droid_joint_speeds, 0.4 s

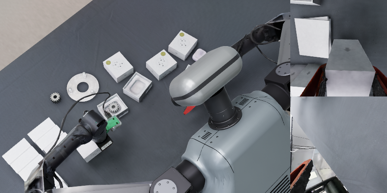R joints 4 121 -40 -25 -33 54, 229 -93 101, -4 79 -61, 33 -57 -76, 91. L joints -29 128 -45 20 85 8, 345 244 126, 10 -4 -99, -99 3 -11, 46. Camera -81 399 1390, 32 -28 -90, -66 -75 0

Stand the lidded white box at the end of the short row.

[0.00, 0.00, 0.00, 0.00, 0.00, 0.00, 0.00, 0.05, -0.22, -0.46, -0.21, -0.06, 0.56, 1.00]
